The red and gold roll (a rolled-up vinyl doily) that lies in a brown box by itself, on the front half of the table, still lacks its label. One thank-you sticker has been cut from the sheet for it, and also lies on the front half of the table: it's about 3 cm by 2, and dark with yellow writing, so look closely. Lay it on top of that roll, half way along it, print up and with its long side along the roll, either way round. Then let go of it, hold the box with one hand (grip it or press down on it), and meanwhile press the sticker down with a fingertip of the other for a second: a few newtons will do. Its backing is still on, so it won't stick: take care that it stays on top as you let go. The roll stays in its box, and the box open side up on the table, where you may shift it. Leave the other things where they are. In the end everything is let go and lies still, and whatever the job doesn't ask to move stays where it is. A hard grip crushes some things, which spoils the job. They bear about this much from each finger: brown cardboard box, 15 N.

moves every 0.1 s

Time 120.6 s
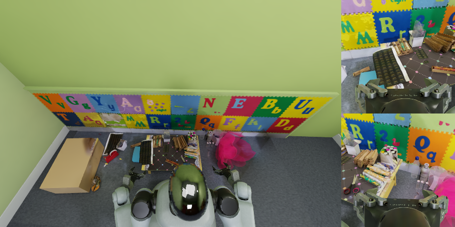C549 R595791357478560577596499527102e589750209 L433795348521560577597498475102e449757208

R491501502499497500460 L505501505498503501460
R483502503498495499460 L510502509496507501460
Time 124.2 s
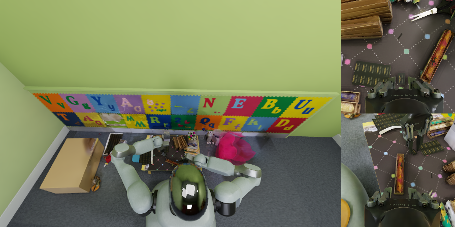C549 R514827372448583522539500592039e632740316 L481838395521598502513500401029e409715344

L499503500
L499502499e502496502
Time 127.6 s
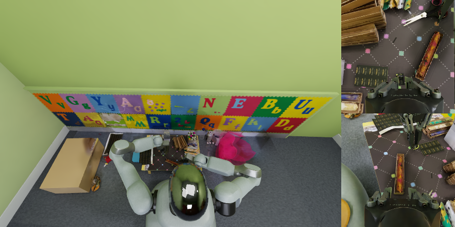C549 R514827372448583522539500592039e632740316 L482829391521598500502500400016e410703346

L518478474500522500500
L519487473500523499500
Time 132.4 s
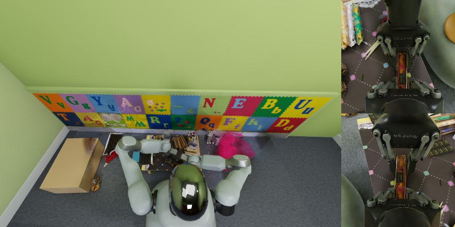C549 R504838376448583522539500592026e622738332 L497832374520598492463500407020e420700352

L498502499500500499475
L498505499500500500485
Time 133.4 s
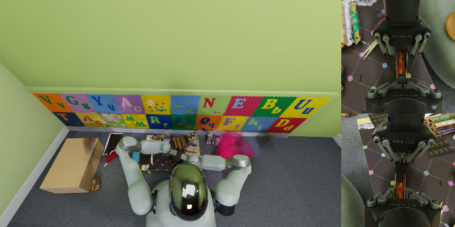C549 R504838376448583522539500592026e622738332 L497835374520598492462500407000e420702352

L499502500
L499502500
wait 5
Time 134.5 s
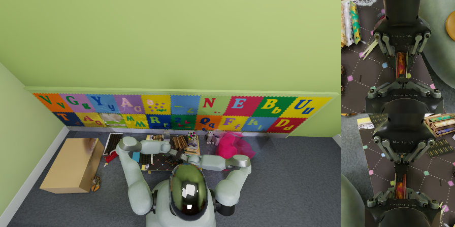C549 R504838376448583522539500592026e622738332 L497835374520598492462500407000e420702352

hold
hold
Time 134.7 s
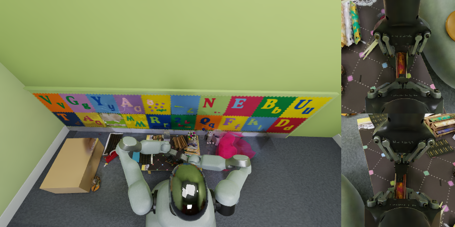C549 R504838376448583522539500592026e622738332 L497835374520598492462500407000e420702352

hold
hold
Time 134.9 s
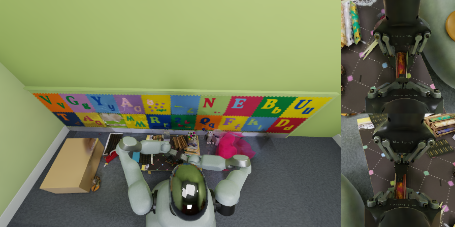C549 R504838376448583522539500592026e622738332 L497835374520598492462500407000e420702352

hold
R500500500500500500515 L499499500
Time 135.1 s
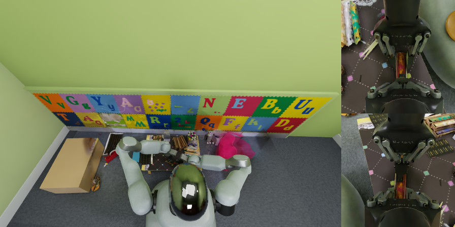C549 R504838376448583522539500592028e622738332 L497835374520598492462500407000e420702352

R500500500500500500515 L499496500
R500499499500500500511 L499489500
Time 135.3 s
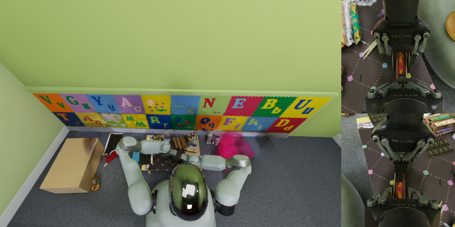C549 R504839376448583523540500592038e622738333 L497834374520598492462500407000e420702352

Re498490508 L499483501
R503492497e503484507 L499473502500500500540
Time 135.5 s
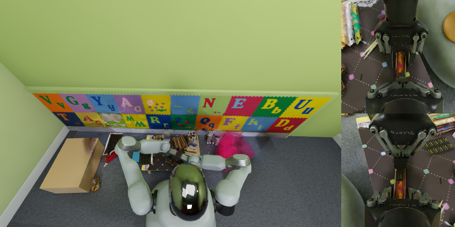C549 R505839375449583522540500592040e622736333 L496831373519598491462499407004e419699351

R508486497 L499466502500500500540
R515475495 L498462504501500500540
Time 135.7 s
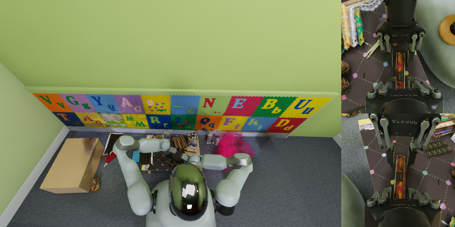C549 R506835375449583523539499592040e624733333 L495824374519598491463499407034e418695350

R520470491 L497462504501500499522
R516472492 L497470503500500499510
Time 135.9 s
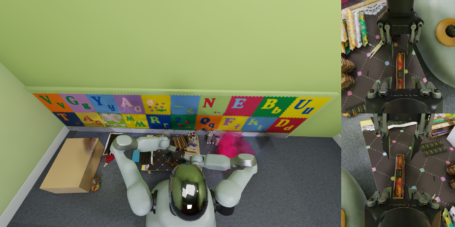C549 R511830373449583523539499592040e628729331 L494818375519598491463499407048e416691349

R511478494e512477497 L498477503
R505488497e505483502 L500487501
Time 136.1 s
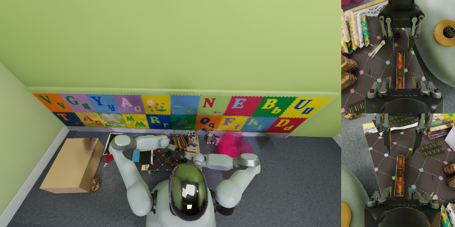C549 R512826372448583522539500592040e630726330 L494814375520598491463499407050e415689348

R502495500 L501494501
L501498499
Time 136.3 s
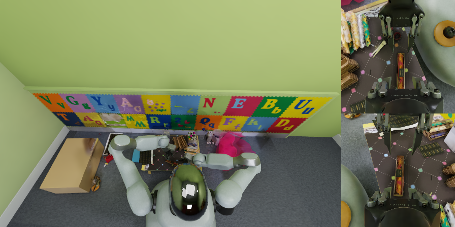C549 R513826372449583522539499592040e631724330 L494814375520598491463499407050e415689347

L501498499
L501498499
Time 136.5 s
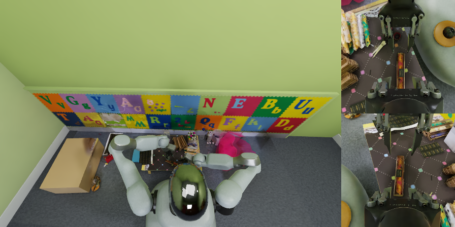C549 R513825372449583522539500592040e631724330 L494814375520598491462499407050e415689347

L501498500
L500498501
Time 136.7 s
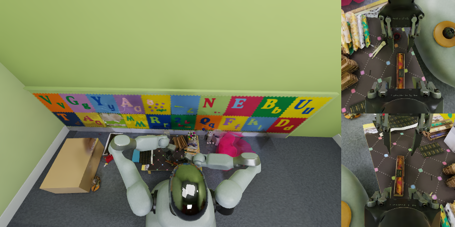C549 R513825372448583522539500592040e631724330 L494814375520598491462499407050e414689347

hold
hold
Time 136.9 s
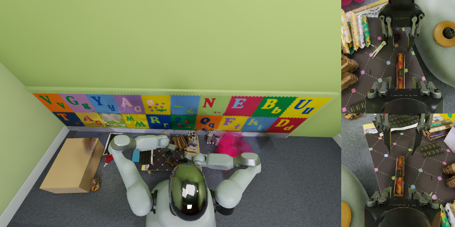C549 R513825372448583522539500592040e631724330 L494813375520598491463499407050e414689347

hold
hold
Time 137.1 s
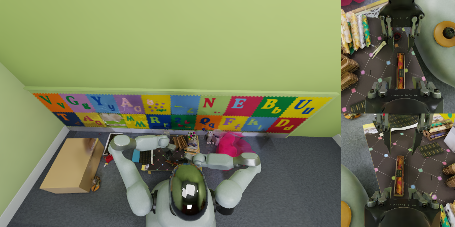C549 R513825372448583522539500592040e631724330 L494813375520598491463499407050e414689347

hold
hold
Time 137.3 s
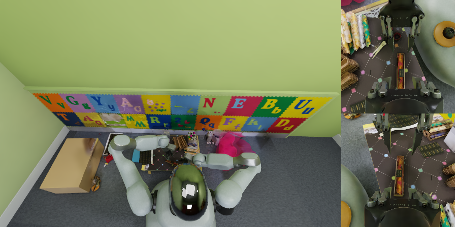C549 R513825372448583522539500592040e631724330 L494813375520598491463499407050e414689347

hold
hold
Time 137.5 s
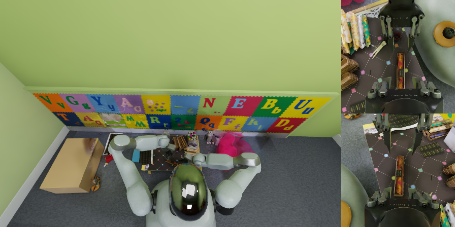C549 R513825372448583522539500592040e631724330 L494813375520598491463499407050e414689347

hold
hold
